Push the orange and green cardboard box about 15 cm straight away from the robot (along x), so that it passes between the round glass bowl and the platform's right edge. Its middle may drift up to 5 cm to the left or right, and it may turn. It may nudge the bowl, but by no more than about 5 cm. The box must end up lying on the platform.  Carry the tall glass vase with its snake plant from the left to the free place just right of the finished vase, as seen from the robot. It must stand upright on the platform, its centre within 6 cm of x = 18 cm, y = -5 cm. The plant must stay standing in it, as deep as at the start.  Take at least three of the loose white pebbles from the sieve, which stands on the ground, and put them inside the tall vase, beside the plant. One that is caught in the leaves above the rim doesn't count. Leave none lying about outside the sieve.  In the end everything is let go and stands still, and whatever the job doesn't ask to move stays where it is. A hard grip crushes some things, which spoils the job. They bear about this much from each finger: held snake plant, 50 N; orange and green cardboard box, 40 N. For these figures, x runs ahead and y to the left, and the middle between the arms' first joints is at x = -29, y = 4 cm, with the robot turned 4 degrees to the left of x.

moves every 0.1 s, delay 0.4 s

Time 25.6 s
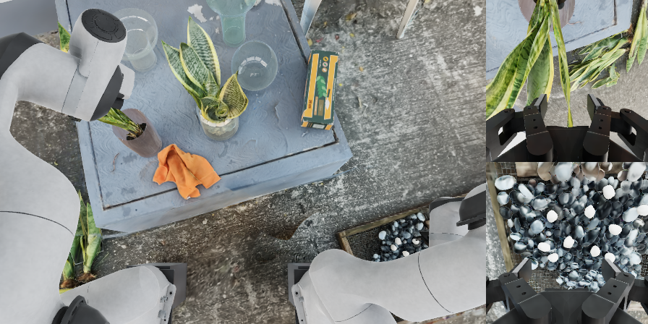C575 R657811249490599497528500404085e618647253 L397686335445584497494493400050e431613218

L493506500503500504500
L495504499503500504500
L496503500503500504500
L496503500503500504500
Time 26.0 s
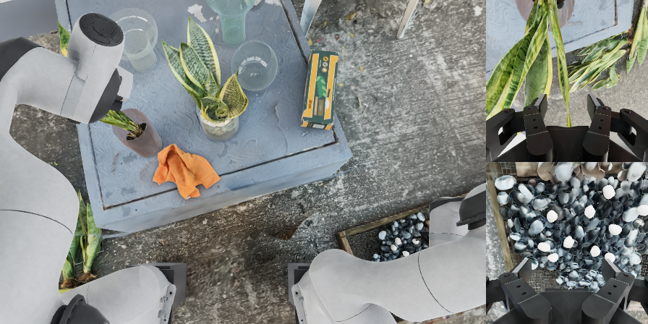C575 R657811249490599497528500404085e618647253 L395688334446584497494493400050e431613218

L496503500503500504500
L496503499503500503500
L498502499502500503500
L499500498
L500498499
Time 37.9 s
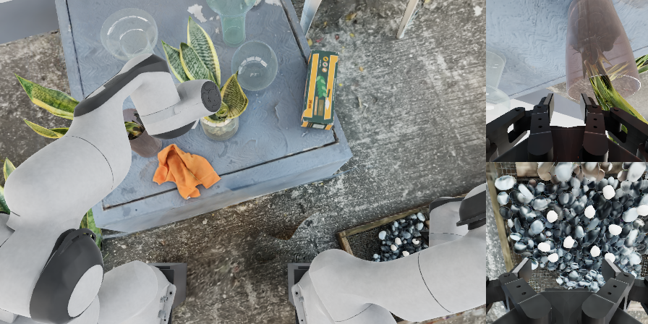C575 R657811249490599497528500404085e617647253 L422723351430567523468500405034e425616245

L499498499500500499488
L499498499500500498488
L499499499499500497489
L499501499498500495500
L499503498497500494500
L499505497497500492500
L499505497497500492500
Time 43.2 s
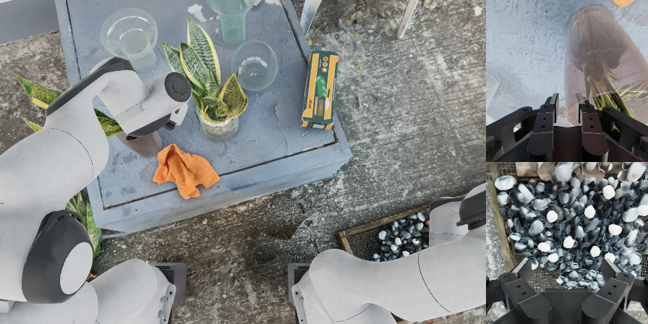C575 R657811249490599497528500404085e617647253 L415735353444581519469500405022e420617248

L500499499499501500492
L500499499499501500492
hold
hold
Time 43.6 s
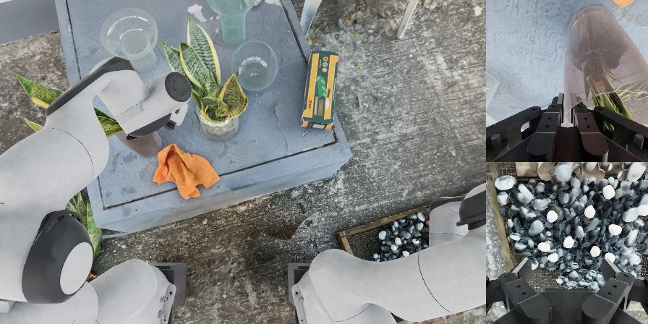C575 R657811249490599497528500404085e617647253 L415734353444581519469500405008e420617248

hold
hold
hold
hold
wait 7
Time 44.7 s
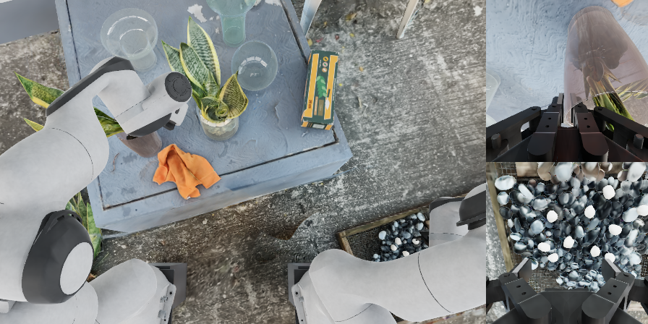C575 R657811249490599497528500404085e617647253 L416734353444581519468500405008e420617248

L498496500
L497493500
L494485501500500501492
L490477503499500502492
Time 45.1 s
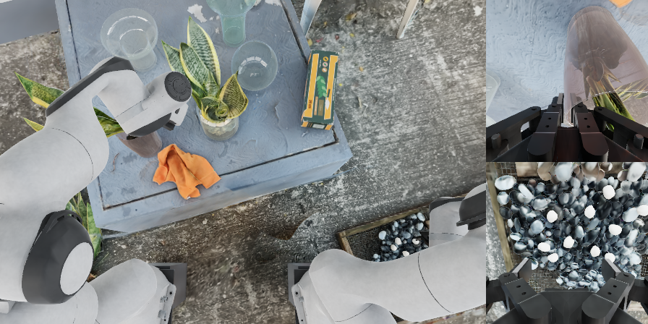C575 R657811249490599497528500404085e617647253 L416734353444581518468499405008e420617248

L487464504
L483452507499501504492
L494442504500506505492
L506437501501511506492
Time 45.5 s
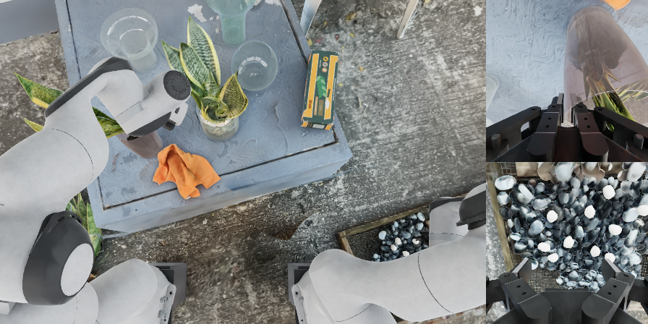C575 R657811249490599497528500404085e617647253 L416734352446582517468498405008e421616247

L521443496503514507492
L532452491504516506492
L539463486505517506492
L527473488504512505492
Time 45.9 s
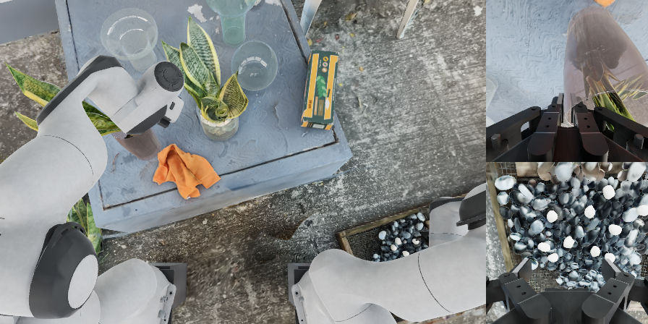C575 R657811249490599497528500404085e617647253 L415730351448584514466495406008e423615243

L524476488504512505492
L524475490504513504492
L530472491504515504492
L524472495505512504492
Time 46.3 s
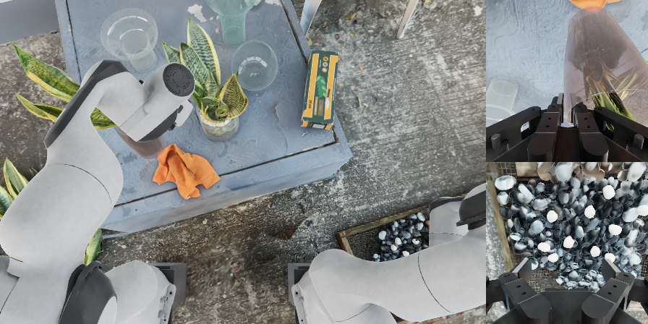C575 R657811249490599497528500404085e618647253 L426718348450584522451494413008e431613231

L527470494506513504492
L529469493506514503492
L533469491505516503492
L525471494505513503492
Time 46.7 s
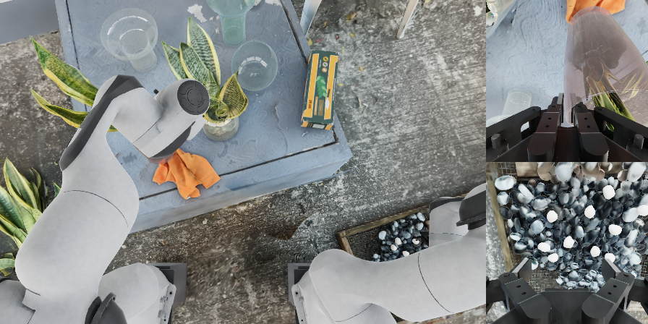C575 R657811249490599497528500404085e618647253 L435717343453584527441493419008e436613223

L527470494505514503492
L529470494505515503492
L534470493505516502492
L527472496506513502492
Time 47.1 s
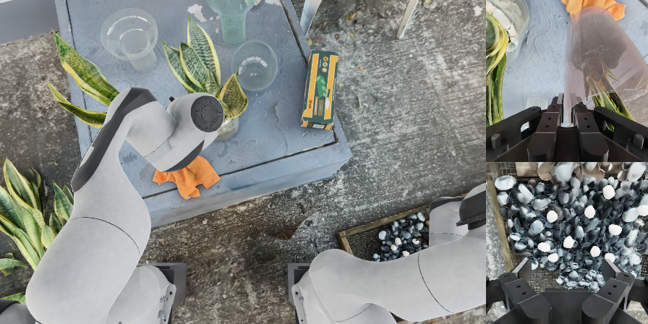C575 R657811249490599497528500404085e618647253 L447714339457584535429493429008e438614214

L529472496506513502492
L532472495506515502492
L536472494505517501492
L527474497505513501492
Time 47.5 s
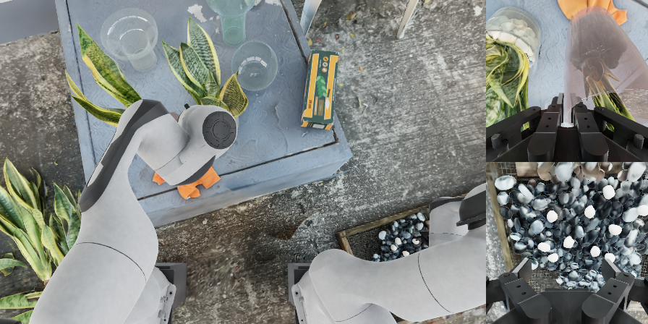C575 R657811249490599497528500404085e618647253 L456711335462583540421493439008e438615208

L529474497505513501492
L532474497505515501492
L538474497505517501492
L543475496506518500492
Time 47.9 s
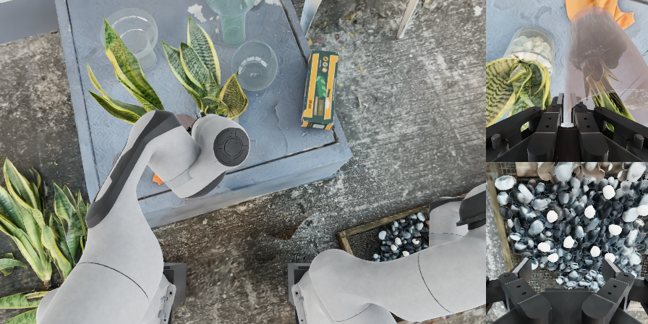C575 R657811249490599497528500404085e618647253 L469709331469583546412493453008e437615203

L546475495506519500492
L544476496505518500492
L545478497505519500492
L547480498505519500492
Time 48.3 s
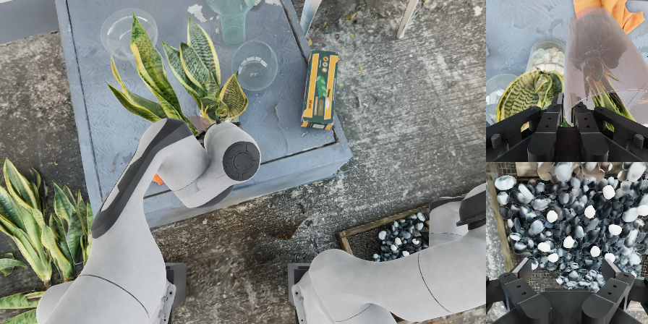C575 R657811249490599497528500404085e618647253 L479707327476583550406493467008e436616201

L546482500504519499492
L549487502504519499492
L552491503503520499492
L550494505502519499492
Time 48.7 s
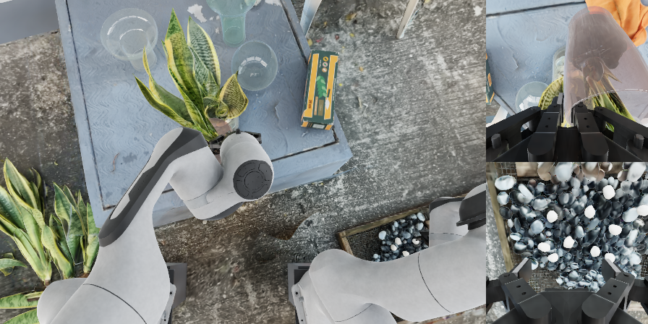C575 R657811249490599497528500404085e618647253 L492705323487583555401494485008e434616200

L553499508502520499492
L556501511502521499492
L553500513502520498492
L554504517502520498492
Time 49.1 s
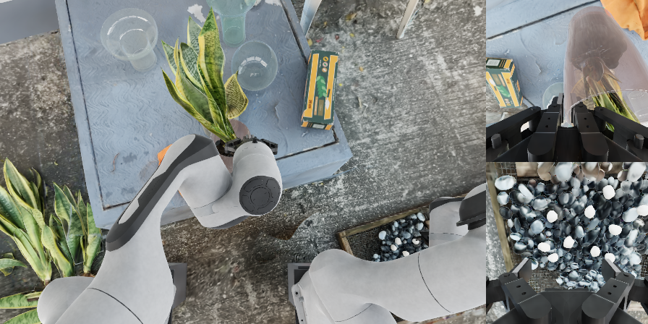C575 R657811249490599497528500404085e618647253 L502704320496582558400494501008e433616200

L554508520502520498492
L550508522502519498492
L548514526501517496492
L545517529501516495492
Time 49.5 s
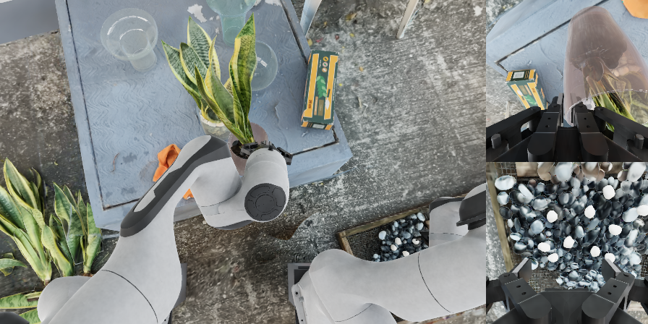C575 R657811249490599497528500404085e618647253 L515709317508582557403493523008e434614207

L541514529501513494492
L537513529500510494492
L534510528500508493492
L531506526501506493492
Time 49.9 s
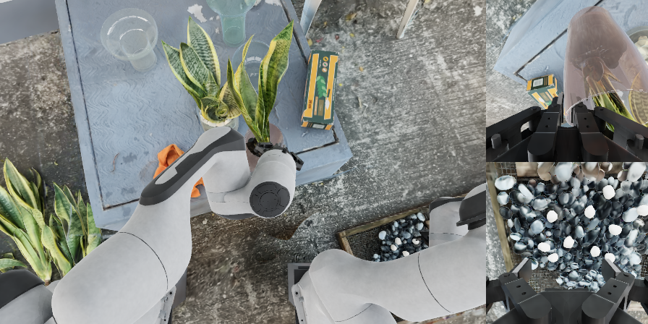C575 R657811249490599497528500404085e618647253 L525717318516582555409491541008e436614220

L527501524501504493492
L524498523502503493492
L522495521502503494492
L521494520503502494492
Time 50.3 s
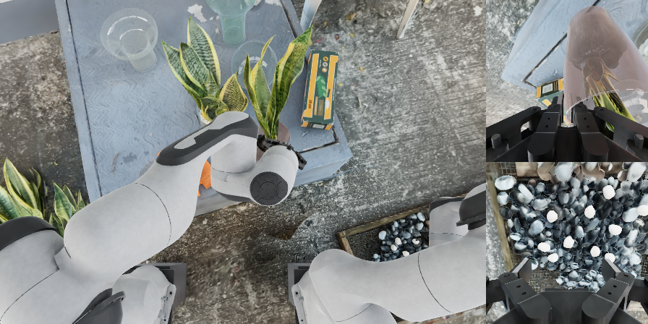C575 R657811249490599497528500404085e618647253 L530725321522583551415491551008e436615237

L521494519503502494492
L521493517503501494492
L521494517502501494492
L520494517502501494492
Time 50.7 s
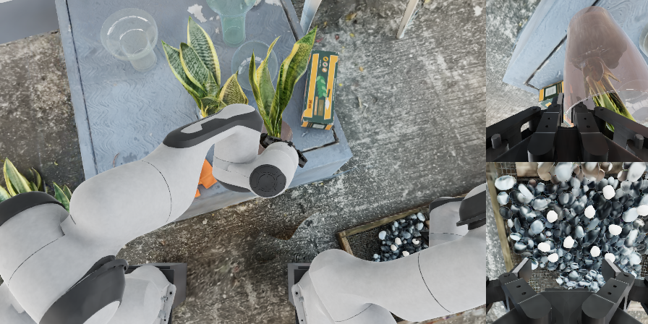C575 R657811249490599497528500404085e618647253 L531729324524583549416492554008e435617245

L520492516502501494492
L519490515503500494492
L519488514503500493492
L519487513503500494492
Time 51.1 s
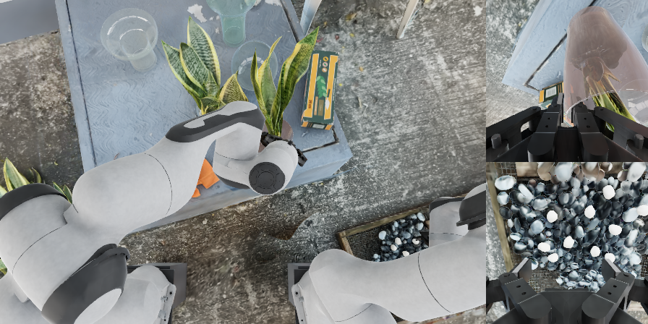C575 R657811249490599497528500404085e618647253 L532732325525584549418492556008e435618248

L519487513503500494492
L518487513503500494492
L517488512502500494492
L512492509501500496492
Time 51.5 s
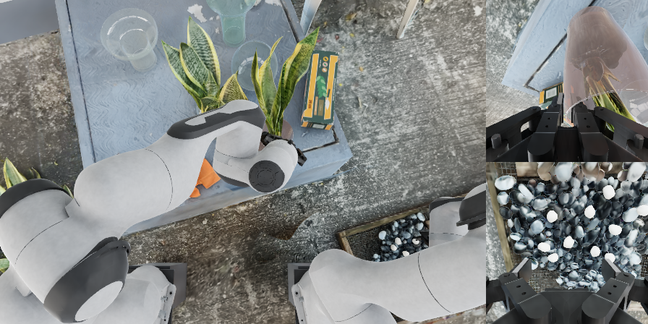C575 R657811249490599497528500404085e618647253 L532733326526584548418492557008e435619250

L507496506
L502500502
L499501499
L498501498
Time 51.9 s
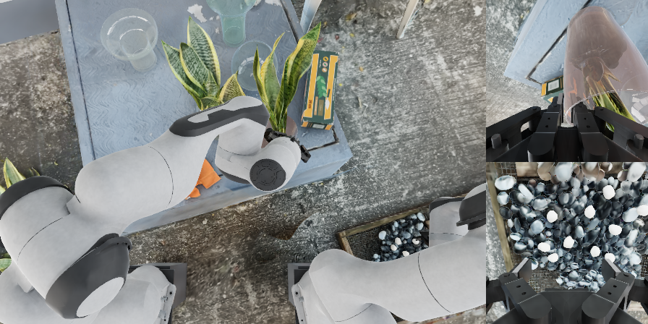C575 R657811249490599497528500404085e618647253 L536730328529582550418495557008e435620252

L498500498
L498499498
L498499498
L498499498
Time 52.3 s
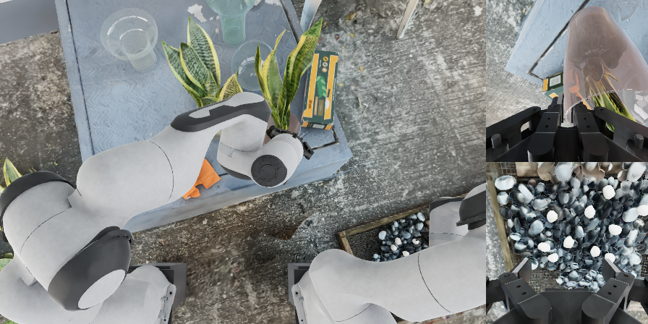C575 R657811249490599497528500404085e618647253 L537729330530581550418496557008e435620254

L497499498
L497499499
L497499499
L497500499
L497502499500500499492
L497504500
L497506501498500498492
L498508501497500497492
L500510502497500496492
L501512502497501496492
L502513501497501497492
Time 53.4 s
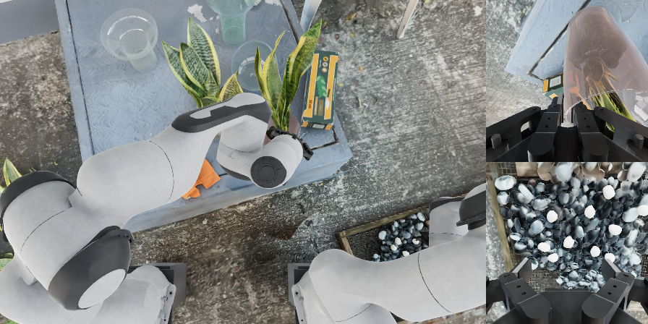C575 R657811249490599497528500404085e618647253 L537730329531581550418496557008e435621254

L504513500497501498492
L505512499498501498492
L506509499
L507507500
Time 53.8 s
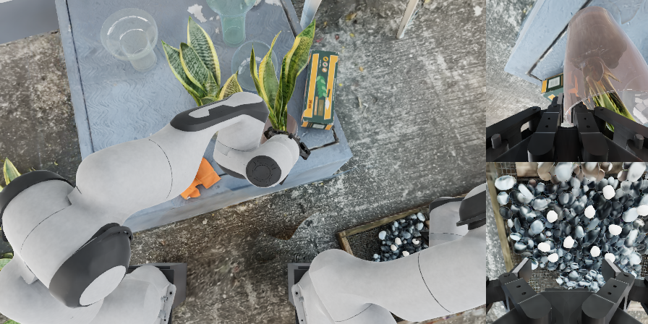C575 R657811249490599497528500404085e618647253 L536731330532581550417498556008e435621255

L507504501
L507504502
L506503502
L506503502
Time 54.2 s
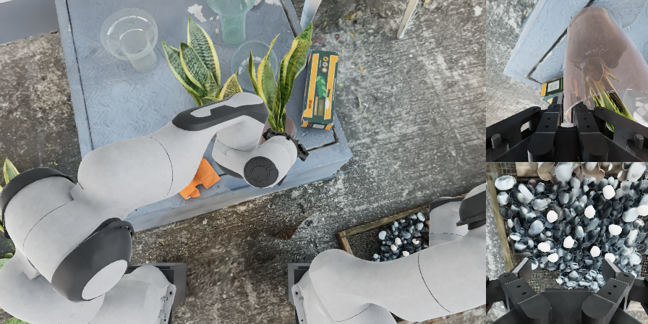C575 R657811249490599497528500404085e618647253 L535734329532581549417499556008e435621256

L506503502
L506502502
L505502502
L504502501
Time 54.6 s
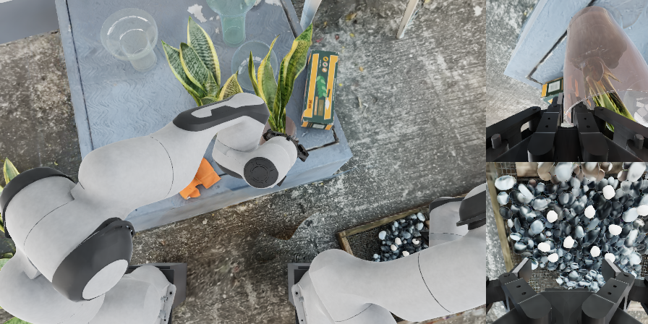C575 R657811249490599497528500404085e618647253 L535734329533581549417499556008e435622256

L502502500
hold
L499502499
L499502499
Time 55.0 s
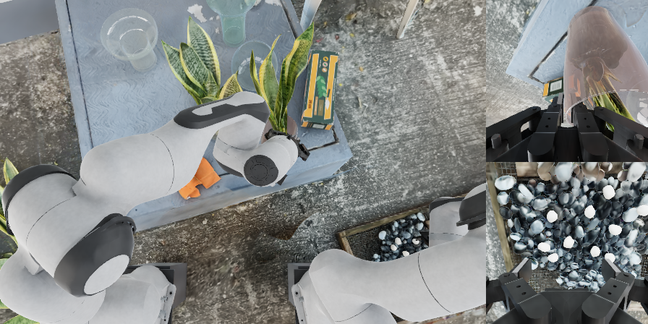C575 R657811249490599497528500404085e618647253 L536734330534581548418501557008e435622257

L499502499
L499502499
L499502499
L498502499
L499502499
L498502499
L499502499499500501514
L498502499499500501514
L498502499499500501514
L498504498499500501506
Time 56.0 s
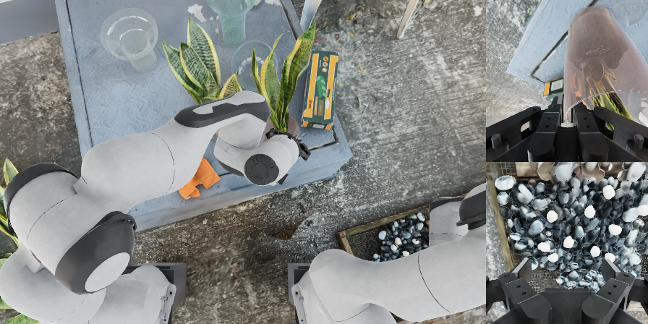C575 R657811249490599497528500404085e618647253 L537734330534581548418501557008e435623258

L495508494
L495509493
L495509493
L495508494
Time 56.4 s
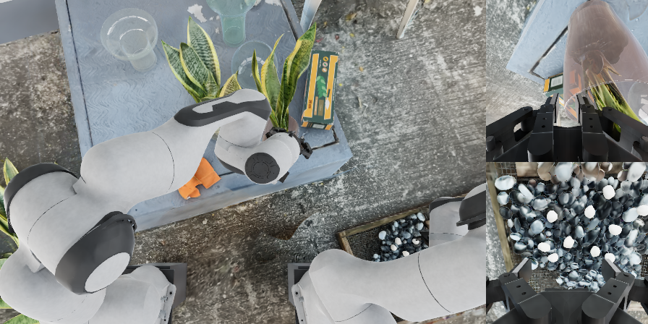C575 R657811249490599497528500404085e618647253 L538733331535580549418501557022e435623258

L496506496
L497503498
hold
hold
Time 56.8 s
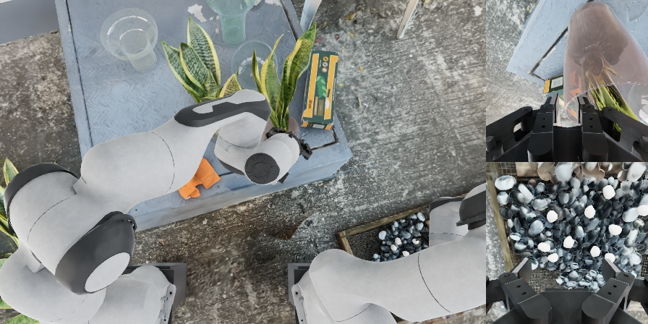C575 R657811249490599497528500404085e618647253 L537734331535580548418501557022e435623258

hold
L499496500
L498492499
L495483495
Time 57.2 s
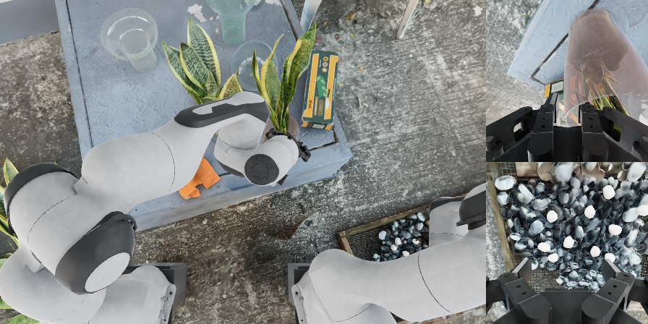C575 R657811249490599497528500404085e618647253 L537735329534581547418501557022e435623258

L492474492
L488465489
L484459488503499500500
L480453491503494500500
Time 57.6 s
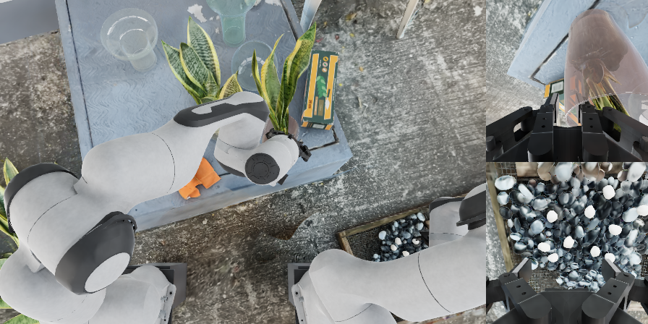C575 R657811249490599497528500404085e618647253 L537735329534582547418501557022e435622257

L476450495503489501500
L473445502504483501500
L471442508505478503500
L470441511505474503500
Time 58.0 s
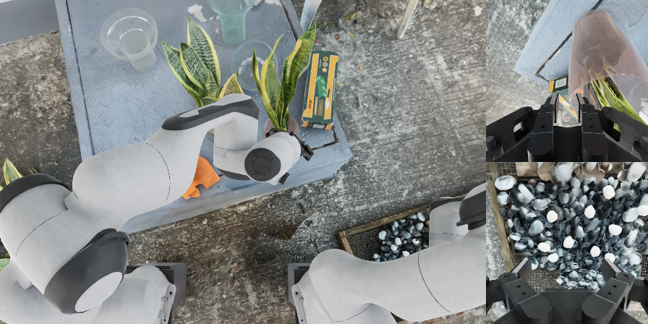C575 R657811249490599497528500404085e618647253 L537727327534583544417504556022e434619250

L473440511504472503500
L478441511503471501500
L483443511502470500500
L487448511502470499500
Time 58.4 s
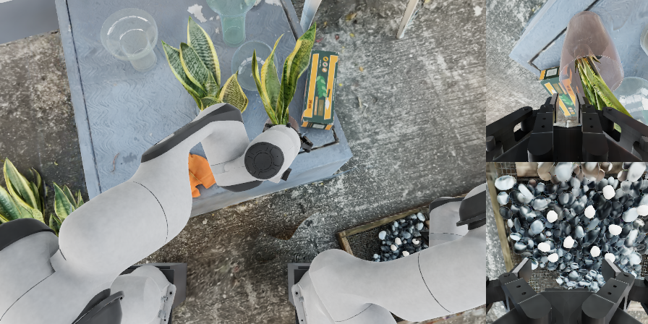C575 R657811249490599497528500404085e618647253 L531714328526584548409504542022e436615233

L489453510501470498500
L489457513501470498500
L487458517502470498500
L486458522502471498500
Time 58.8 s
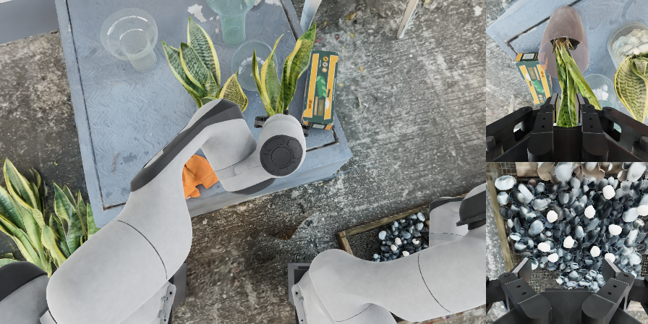C575 R657811249490599497528500404085e618647253 L524701331510584553402500519022e437614221

L485458527503472498500
L487462531503475498500
L490467533502478497500
L495475531501483496500
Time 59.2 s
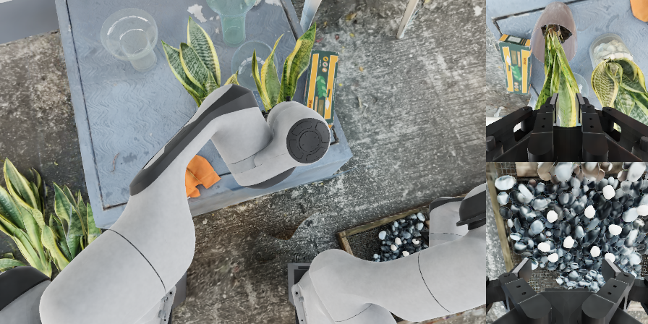C575 R657811249490599497528500404085e618647253 L519691332494585552400499491022e438614219

L498482527501487496500
L501488522502492496500
L503491516503495497500
L504491512504496498500
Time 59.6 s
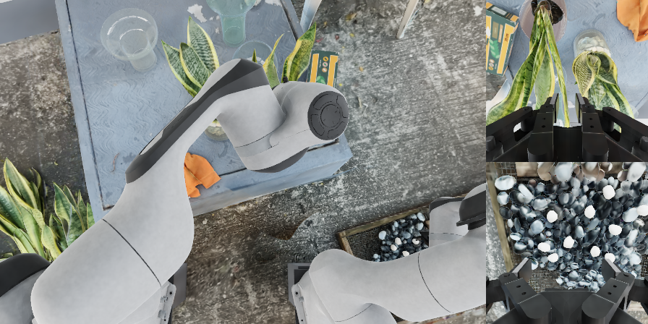C575 R657811249490599497528500404085e618647253 L513680337480584550406497466022e439614223

L504491510504496499500
L504490510504496499500
L504490510504497499500
L503493510503498498500
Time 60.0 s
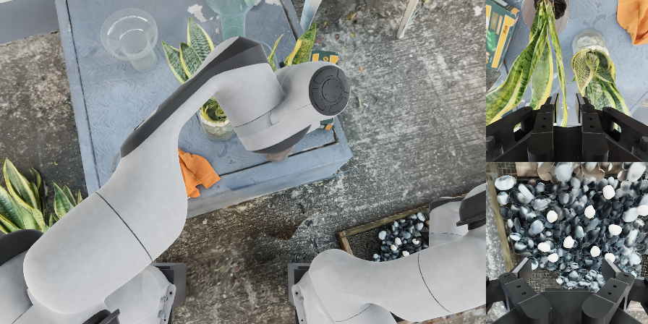C575 R657811249490599497528500404085e618647253 L511678341478586545409498459022e437614231

L502496507
L500499504
hold
hold
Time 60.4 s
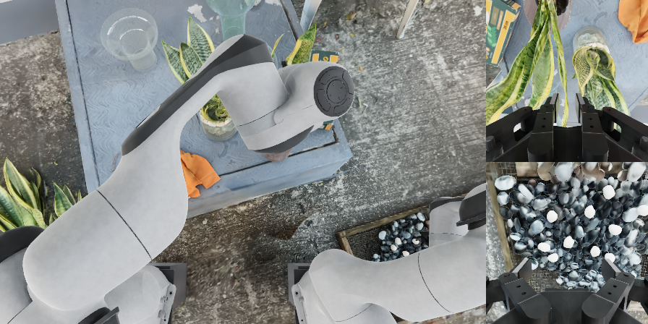C575 R657811249490599497528500404085e618647253 L512676342477585547410499457022e437614232

hold
hold
hold
hold
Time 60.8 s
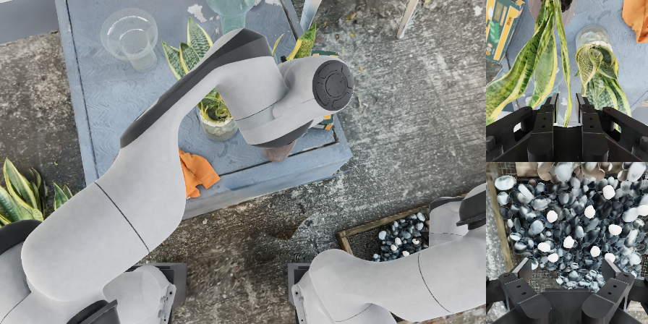C575 R657811249490599497528500404085e618647253 L512676344478585547410501456022e436615234

hold
L497504502500500501518
L496508505500500501518
L494515508499501501518
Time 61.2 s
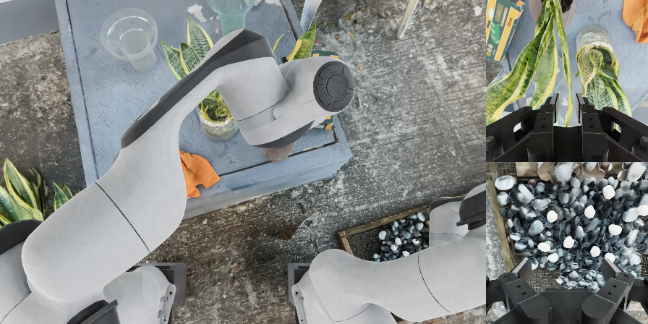C575 R657811249490599497528500404085e618647253 L512676344478585547410501456022e436615234

L493522511498501501506
L493527512
L495528513
L497528512
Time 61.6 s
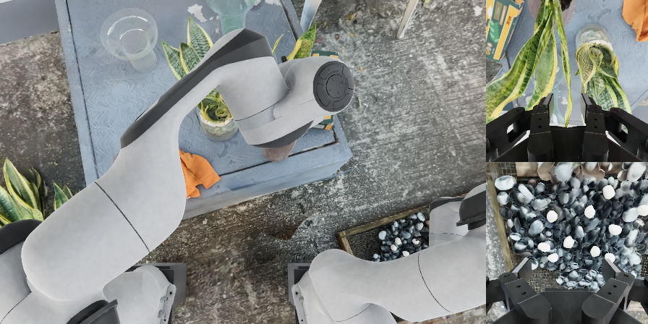C575 R657811249490599497528500404085e618647253 L512676344477585548410501456037e436615235

L498525511
L499519508
L499517507
L500515506
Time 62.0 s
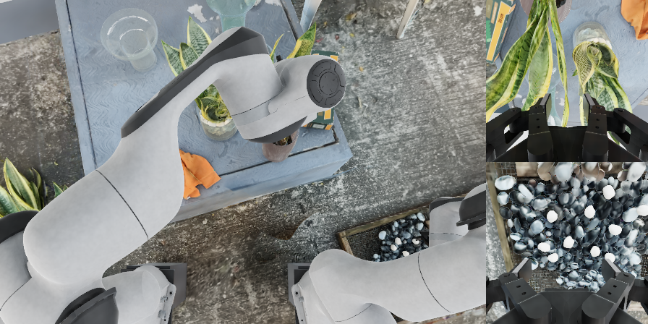C575 R657811249490599497528500404085e618647253 L509681347476585547410499456040e435615238

L500515506
L500515505
L500515505
L500515505
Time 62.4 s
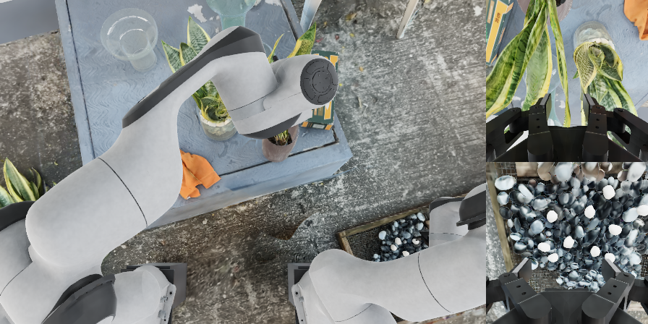C575 R657811249490599497528500404085e618647253 L508685350476585546410499456040e434616241

L500514504
L501512503
L501510502
L502508501
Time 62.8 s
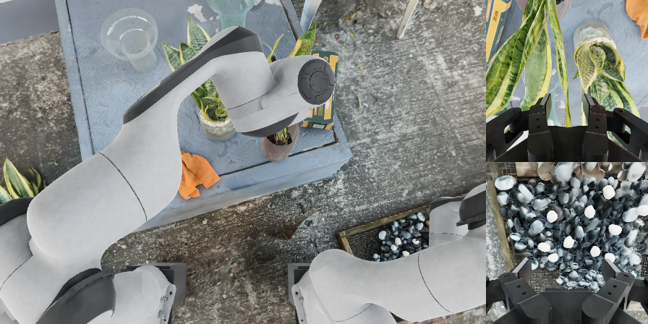C575 R657811249490599497528500404085e618647253 L507687351476585547410499456040e434616242

L502508501
L502507501
L502507501
L502507500
